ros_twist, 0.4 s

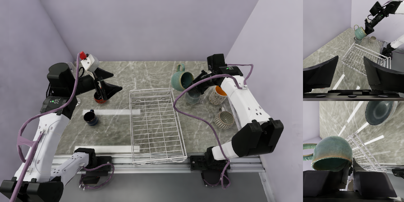R 328 -196 228, 43 32 -85, -59 -61 -53, 9. L 271 152 367, 53 -84 -12, -84 -54 8, 87. Camera -119 10 854, 51 -2 -86, -1 -100 1

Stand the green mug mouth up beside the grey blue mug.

right_twist: {linear: {x: -0.139, y: -0.120, z: -0.092}, angular: {x: -0.50, y: 0.72, z: -0.35}}
right_gripper: {position: 0.000}
left_twist: {linear: {x: -0.058, y: 0.065, z: -0.081}, angular: {x: 0.34, y: 0.12, z: 0.21}}
left_gripper: {position: 0.087}
